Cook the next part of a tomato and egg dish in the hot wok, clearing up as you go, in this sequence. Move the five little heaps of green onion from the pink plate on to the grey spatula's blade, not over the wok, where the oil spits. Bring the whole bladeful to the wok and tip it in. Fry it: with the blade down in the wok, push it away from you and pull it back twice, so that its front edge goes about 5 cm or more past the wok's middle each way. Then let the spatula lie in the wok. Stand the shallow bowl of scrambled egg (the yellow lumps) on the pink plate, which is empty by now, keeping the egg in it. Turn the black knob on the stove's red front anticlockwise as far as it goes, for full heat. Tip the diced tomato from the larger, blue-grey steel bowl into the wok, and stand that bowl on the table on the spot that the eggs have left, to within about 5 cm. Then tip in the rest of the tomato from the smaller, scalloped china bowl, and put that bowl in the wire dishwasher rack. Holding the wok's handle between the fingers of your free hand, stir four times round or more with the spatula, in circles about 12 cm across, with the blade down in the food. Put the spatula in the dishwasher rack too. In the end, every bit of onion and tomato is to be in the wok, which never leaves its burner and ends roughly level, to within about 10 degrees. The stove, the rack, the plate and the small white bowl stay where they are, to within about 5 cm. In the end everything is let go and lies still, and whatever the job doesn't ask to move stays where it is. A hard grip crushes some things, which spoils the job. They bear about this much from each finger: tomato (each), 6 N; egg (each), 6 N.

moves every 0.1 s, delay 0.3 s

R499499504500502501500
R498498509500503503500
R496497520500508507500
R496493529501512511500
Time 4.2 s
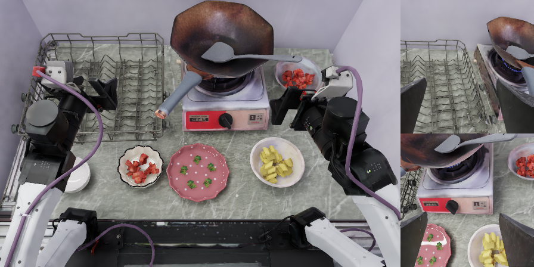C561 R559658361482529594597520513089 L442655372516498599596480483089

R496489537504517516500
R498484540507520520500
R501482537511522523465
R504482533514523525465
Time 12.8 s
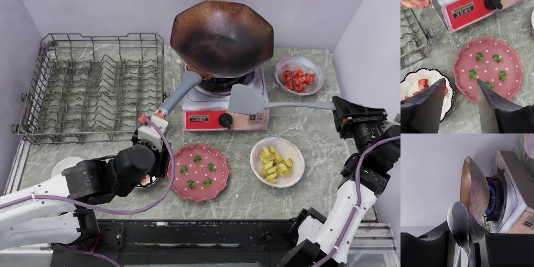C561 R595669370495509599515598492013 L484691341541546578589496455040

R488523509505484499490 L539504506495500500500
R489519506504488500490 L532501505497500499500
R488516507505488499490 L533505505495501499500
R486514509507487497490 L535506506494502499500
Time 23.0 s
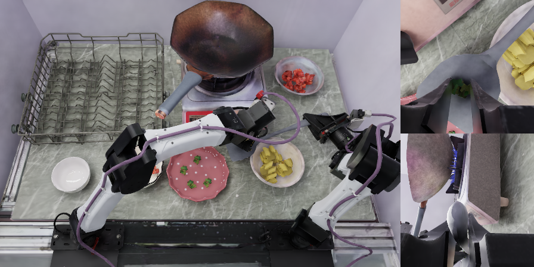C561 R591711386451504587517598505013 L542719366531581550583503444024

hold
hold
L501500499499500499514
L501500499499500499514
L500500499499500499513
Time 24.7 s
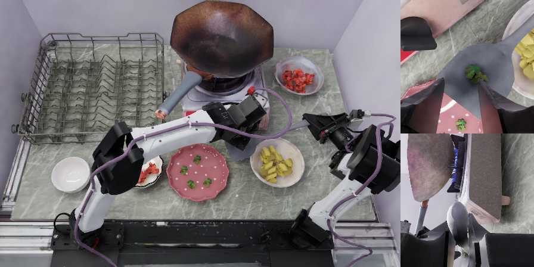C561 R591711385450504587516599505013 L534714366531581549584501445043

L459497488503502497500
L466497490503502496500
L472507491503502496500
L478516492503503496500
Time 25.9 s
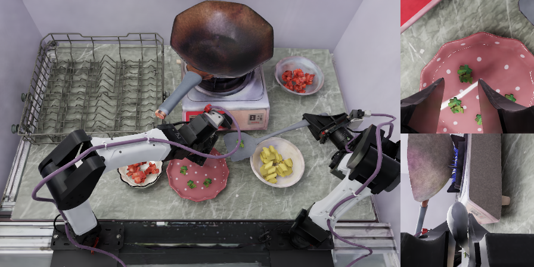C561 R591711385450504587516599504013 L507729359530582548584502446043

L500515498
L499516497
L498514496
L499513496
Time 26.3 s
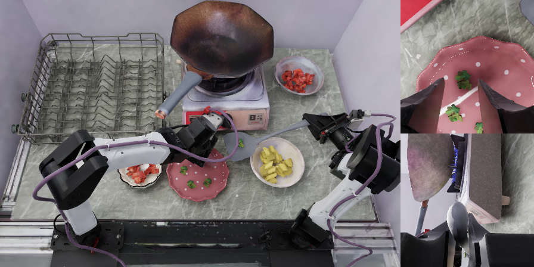C561 R591711385450504587516599504013 L508731360532580550584500445043

L499513496
L499513495
L498512495
L497509494
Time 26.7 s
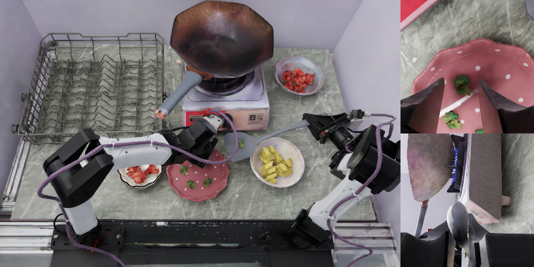C561 R591711385450504587516599504013 L508734360533580550584500445043

L497507494
L496506494
L496507493
L496507493
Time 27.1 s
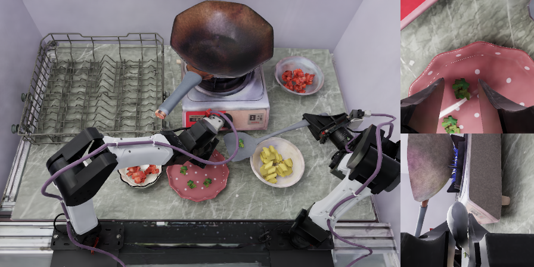C561 R591711385450504587516599505013 L509735360533580550584500445043

L496506494
L499502496
L500500498
L499500498
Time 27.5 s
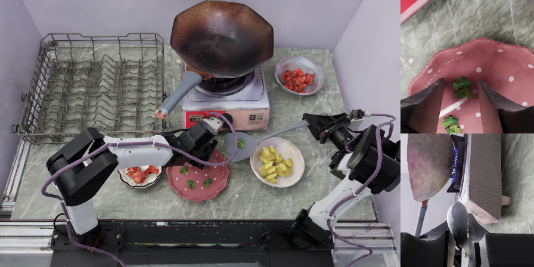C561 R591711385450504587516599505013 L508737360532580550584501445043

L499500499500500500463
L499500499500501500463
L498500499500500501475
L497500499500500502493
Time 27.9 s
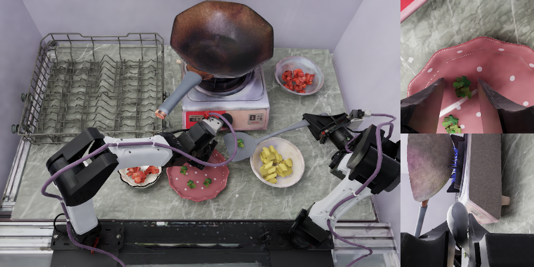C561 R591711385450504587516599505013 L508737360532580550584500445038

L497495499500500502493
L497489499500500502493
L497473499
L498457499
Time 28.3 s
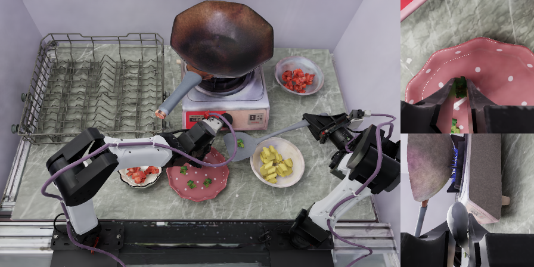C561 R591711385450504587516599505013 L508737360533580550584500445015

L504438501
L511425504503500498490
L523432504503500498490
L530447501
L537469499
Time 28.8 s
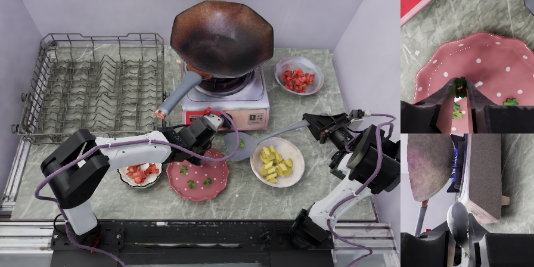C561 R591711385450504587516599505013 L508728359531582548583501445015

L540489499498498503490
L538502500497497504490
L539504501498496503490
L539499503500496500490
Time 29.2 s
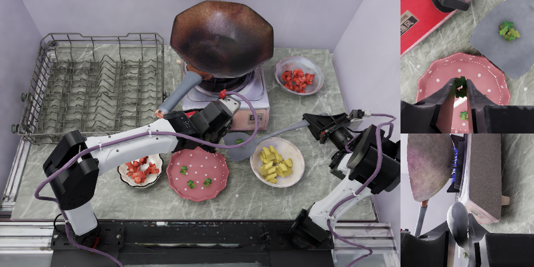C561 R591711385450504587516599505013 L519711360536578551582500442015

L538495504501496499490
L526494504501496499490
L521497504501496499490
L516500504501496499490
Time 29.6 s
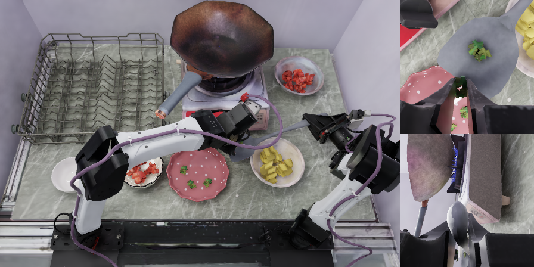C561 R591711385450504587516599505013 L532714360533581548581501442015

L518501504501496499490
L518501503501497499490
L516499503501497499490
L512497503501497498490
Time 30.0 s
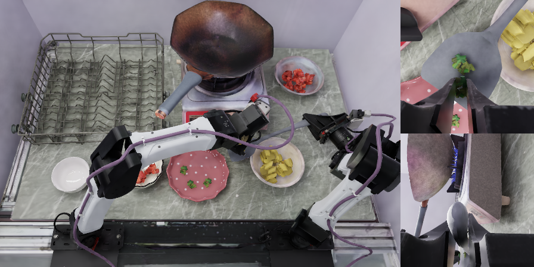C561 R591711385450504587516599505013 L538715361533581549582501443015

L511496503501497498490
L511497503501497498490
L513498503501497498490
L513500503501497498490
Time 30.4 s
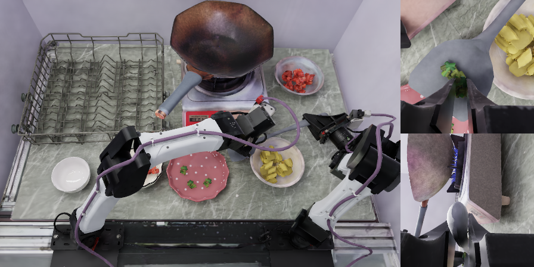C561 R591711385450504587516599505013 L541718361532582548582502443015

L511498503501497499490
L508496502501497498490
L507495502501498498490
L505496501
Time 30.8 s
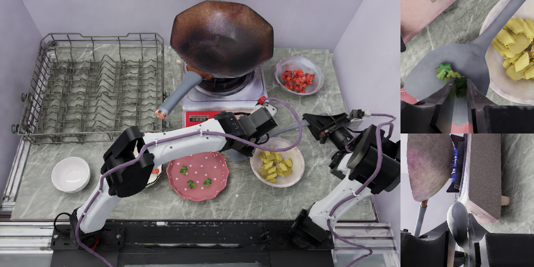C561 R591711385450504587516599505013 L543719361532581548582501443015

L505496501
L506496501
L505496501
L505496501
L503498501
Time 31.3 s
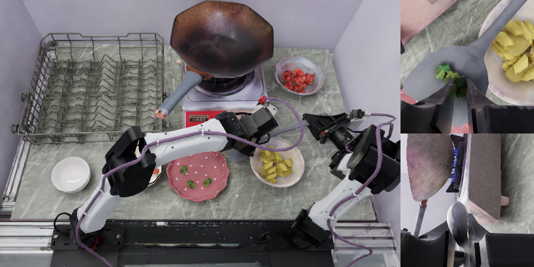C561 R591711385450504587517598505013 L544719361532581549582501443015

L501499502
hold
hold
hold
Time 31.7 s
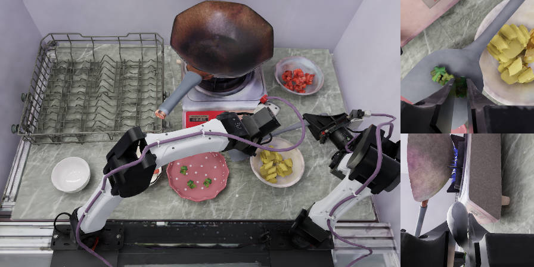C561 R591711385450504587516599505013 L545718361533580550583500444015

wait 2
L499501500500500501514
L499501500500500501514
L499501500500500501512
L499502499
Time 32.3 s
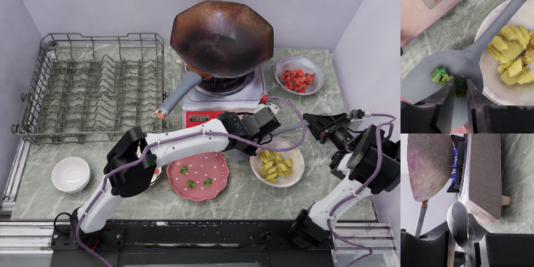C561 R591711385450504587516599504013 L545718362533580550583500445015

L499498499
L499493499
L495485496
L491478493
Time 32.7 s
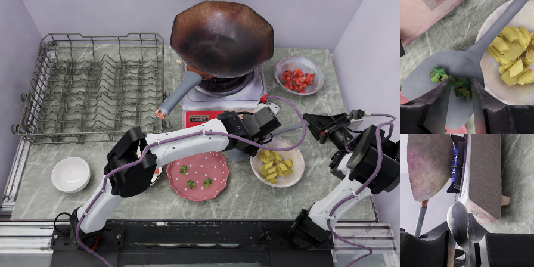C561 R591711385450504587516599505013 L545717362532580550583501445028

L480478484500500499516
L471475476501500498516
L472474477501500497511
L472475475502500495500
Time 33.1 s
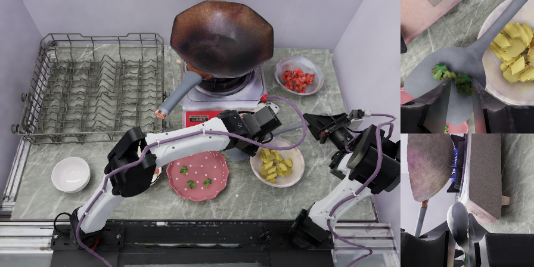C561 R591711385450504587516599505013 L544717361530582549583502445030

L472481477503500494500
L464492473502500496500
L465495473502499496500
L470495475503499494500
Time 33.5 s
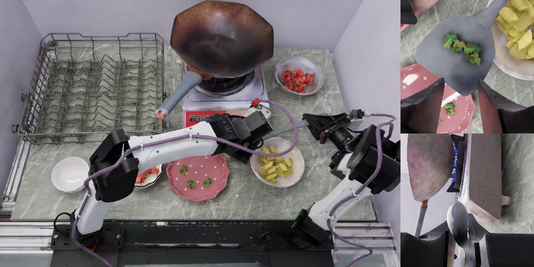C561 R591711385450504587516599505013 L535714354529583548583503444043

L476496480503499493500
L479507484503499493500
L483516487503499493500
L488517490503499494500
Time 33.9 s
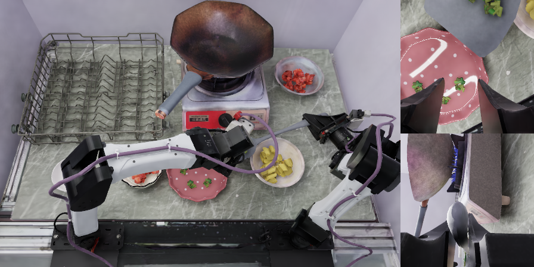C561 R591711385450504587516599505013 L522716345528584547583504444043

L494520493503499494500
L501517498504499493500
L502517499504499492500
L502512500504499493500
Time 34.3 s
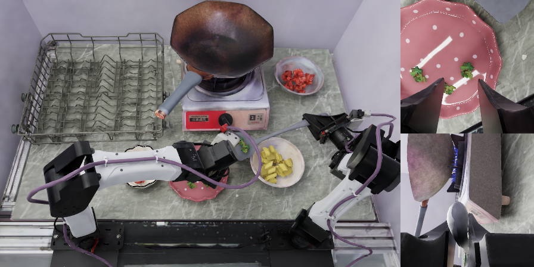C561 R591711385450504587516599505013 L515724340527584547583504444043

L505509501503499494500
L506508502503499494500
L505509502503499495500
L501514501502499497500
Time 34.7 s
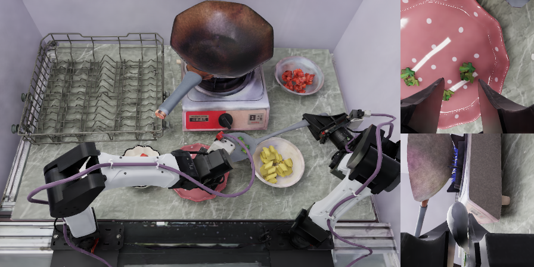C561 R591711385450504587516599505013 L514731339529583547583503444043

L500515501
L500511501
L501510501
L501510501
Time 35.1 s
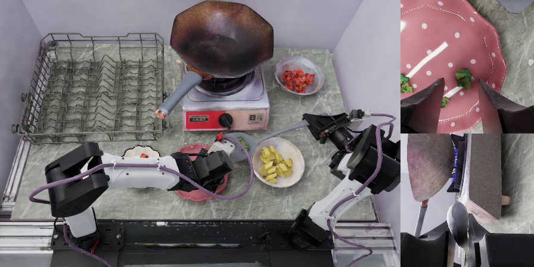C561 R591711385450504587516599505013 L515733339531581549583501444043

L500511501
L499509501
L498506500
L498504500
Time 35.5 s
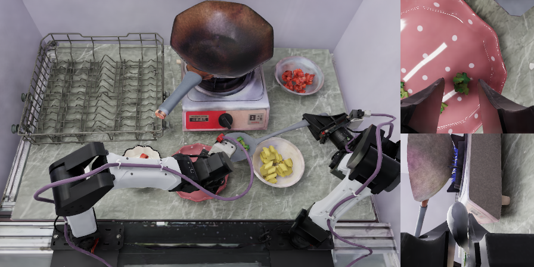C561 R591711385450504587516599505013 L516735340532581549583501444043

L497503500
L497503500
L497503500
hold
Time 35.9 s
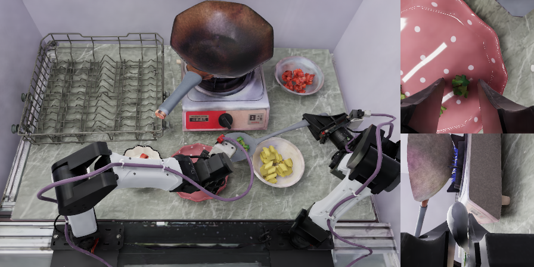C561 R591711385450504587516599505013 L517736340532581549583501444043

hold
hold
hold
L498500500500500500463
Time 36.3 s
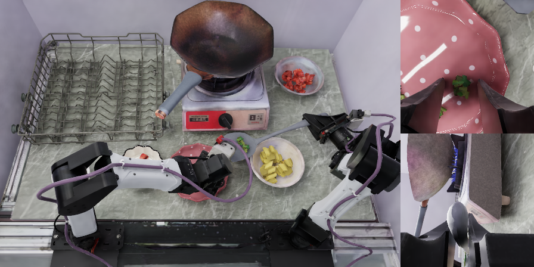C561 R591711385450504587516599505013 L516737340532581550583501445043

L498501500500500501463
L497501500500500501476
L497501500500500502493
L497495500500500502493
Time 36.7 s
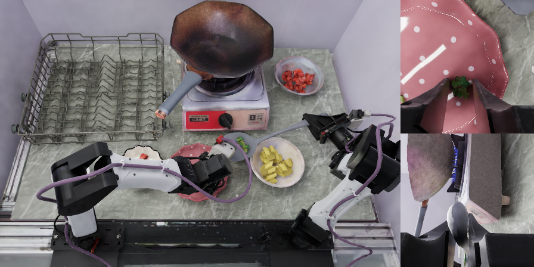C561 R591711385450504587516599505013 L517737340533580550583500445023

L497490499500500502493
L497473500
L497458500
L502439502
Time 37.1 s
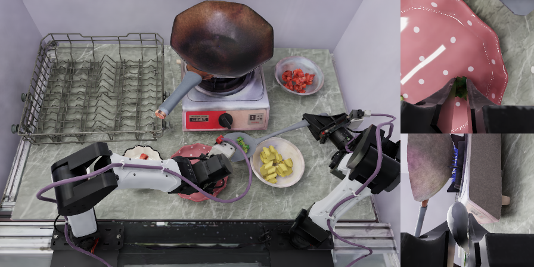C561 R591711385450504587516599505013 L517737340533580550583500445014

L509425506501501497490
L515432516501501497490
L517446524
L518469531
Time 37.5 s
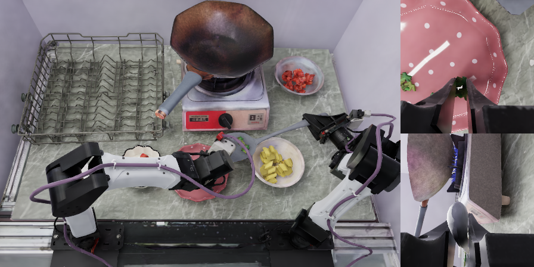C561 R591711385450504587516599505013 L516729340530581549583502445014

L520487536498502503490
L522500533497503504490
L524503531497504503490
L526498529498505500490
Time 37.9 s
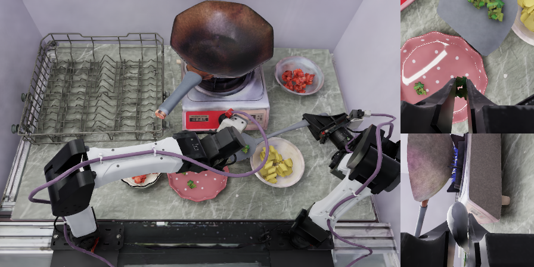C561 R591711385450504587516599505013 L522712348533578553585500447014

L525495526499505498490
L520494520499505498490
L517496516499505498490
L516498513499504499490
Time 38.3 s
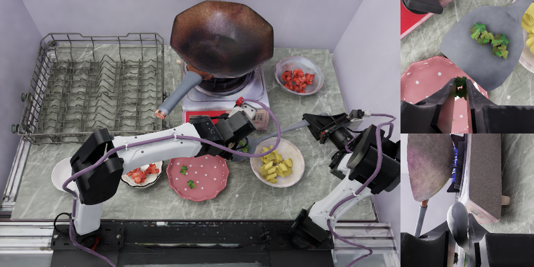C561 R591711385450504587516599505013 L528715358529580552585503448014

L515499512499504498490
L514498512499504498490
L512497511499504498490
L513495511499503497490
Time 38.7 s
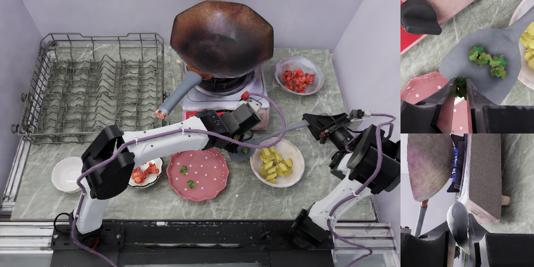C561 R591711385450504587516599505013 L532716363530580552585503447014

L513495510499503497490
L513497509499503497490
L511498508499504498490
L509497506499504498490
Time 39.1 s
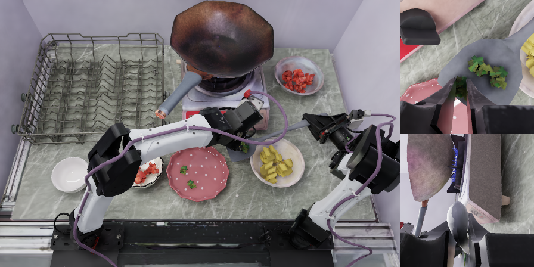C561 R591711385450504587516599505013 L533717365529581551585503447014

L508496505499503498490
L508495504499503498490
L508495504499503498490
L507495504499503498490
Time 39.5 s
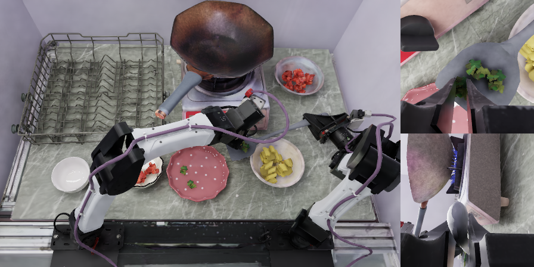C561 R591711386451504587516599505013 L534718367530581551584503446014

L506495503499503498490
L503496501
L503497500
L501499499
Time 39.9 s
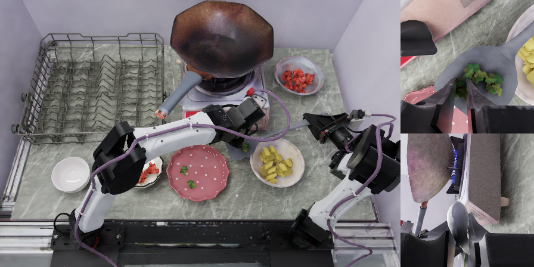C561 R591711386451504587516599504013 L536717368531581550584502445014

hold
hold
hold
hold
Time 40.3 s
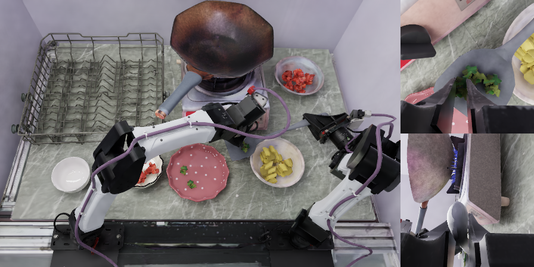C561 R591711386451504587516599504013 L536717368533581549583501444014

hold
L500500500501499500514
L500500500501499500514
L500500500501499500513
hold
L500496500
L500492500
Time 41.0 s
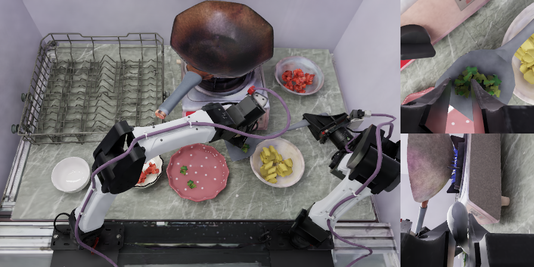C561 R591711385451504587516599504013 L536717368533581549583501444027

L495484498
L490476497
L477475491501499499516
L466473485501499498516
L468473485502499497511
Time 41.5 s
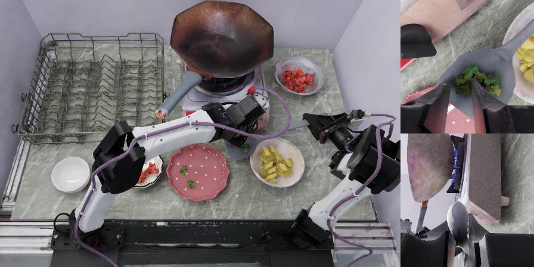C561 R591711385451504587516599504013 L536716367532581549583501444027

L466477486502499497500
L466487487502499497500
L459499484
L457500483
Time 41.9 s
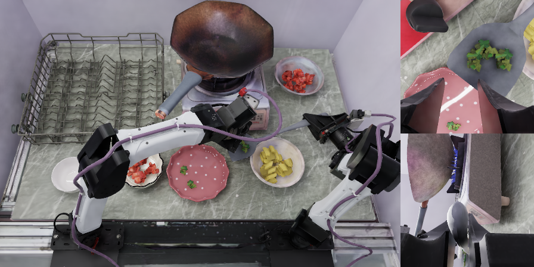C561 R591711385451504587516599504013 L528712363531582549583502444043

L460495484502500496500
L464493485503501495500
L466499485503501496500
L468508485502501496500
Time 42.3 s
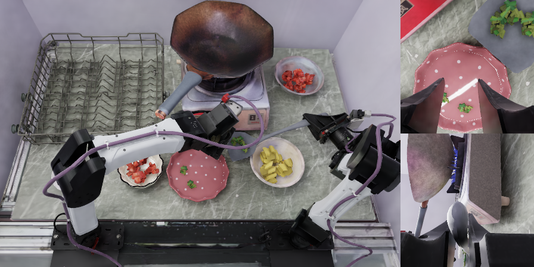C561 R591711385451504587516599504013 L515714357529583548583503445043

L475511488501501497500
L480521491501501497500
L486526494501502496500
L490527495502502496500
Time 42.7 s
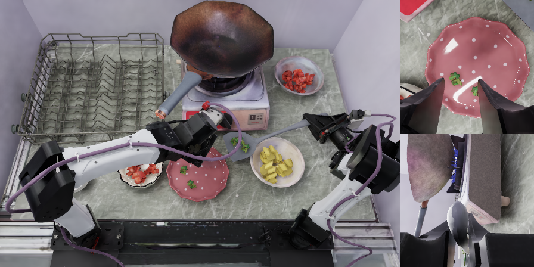C561 R591711385451504587516599504013 L503715351529582549584503445043

L494525497502502496500
L502518501503502494500
L504516503503501494500
L504515502502501495500
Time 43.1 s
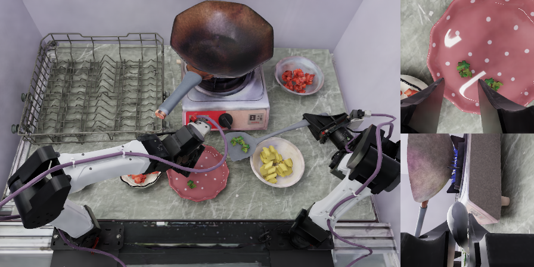C561 R591711385451504587516599504013 L496725348527583548584504445043

L503510502501501496500
L503511502501501497500
L503513501
L502515500
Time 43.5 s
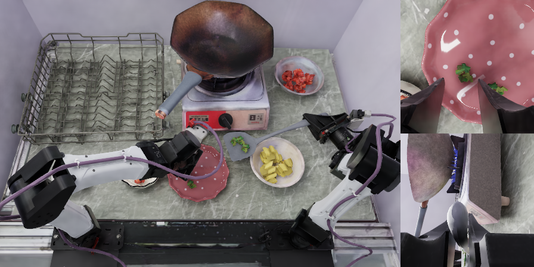C561 R591711385451504587516599504013 L496730348530581550584503445043

L501516499
L501515499
L501513500
L502513500
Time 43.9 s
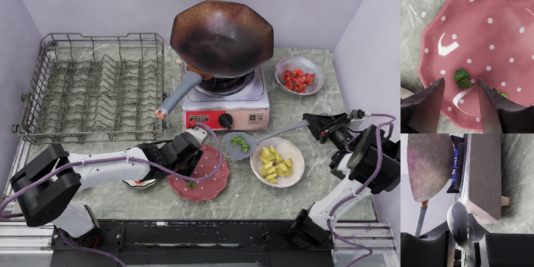C561 R591711385451504587516599504013 L497732349531580551584502445043

L501510499
L500508499
L499506498
L499506498
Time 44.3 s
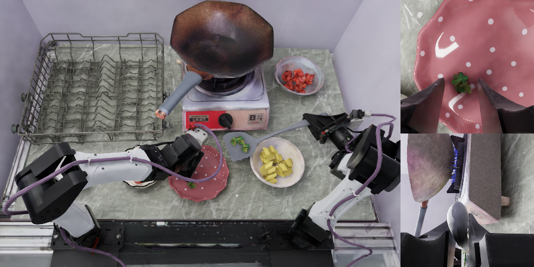C561 R591711385451504587516599504013 L497735350532580551584502445043

L498506497
L498506497
L498506497
L499503498
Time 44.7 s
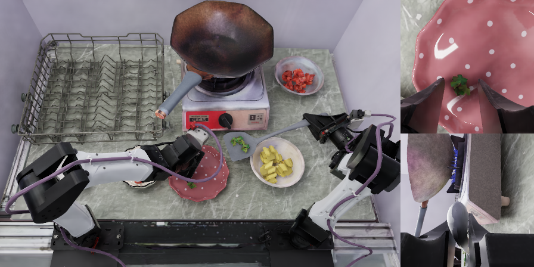C561 R591711385451504587516599504013 L498735350532580551584501445043

hold
hold
hold
hold
